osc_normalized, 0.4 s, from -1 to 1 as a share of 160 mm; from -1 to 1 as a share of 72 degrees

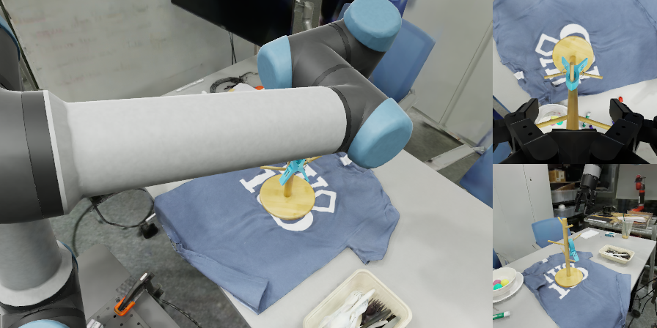R 615 -26 370, 18 29 -94, -84 54 1, 85. Camera 104 -292 874, 49 44 -75, 67 -74 0

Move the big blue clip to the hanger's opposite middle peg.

[0.101, 0.114, -0.361, 0.000, 0.000, 0.000, -0.32]
